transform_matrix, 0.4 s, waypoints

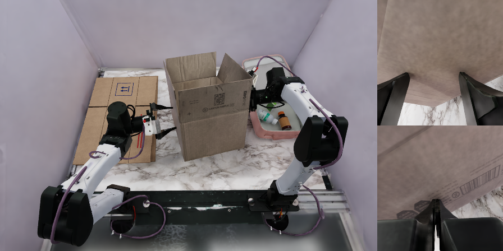R 328 -141 210, 4 97 -24, 70 -20 -69, 0. L 273 103 229, 23 -97 -7, -83 -16 -54, 74. Camera -114 44 854, 49 -1 -87, -1 -100 0
right matrix: 0.714 0.699 0.041 0.328 0.139 -0.199 0.970 -0.141 0.686 -0.687 -0.239 0.210; gripper: 0.000
left matrix: -0.512 -0.828 0.226 0.273 -0.176 -0.157 -0.972 0.103 0.840 -0.538 -0.066 0.229; gripper: 0.074

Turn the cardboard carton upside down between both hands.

right matrix: 0.886 0.459 0.065 0.309 0.003 -0.147 0.989 -0.131 0.463 -0.876 -0.132 0.238
left matrix: -0.113 -0.979 0.172 0.269 -0.062 -0.165 -0.984 0.099 0.992 -0.122 -0.042 0.249; gripper: 0.075
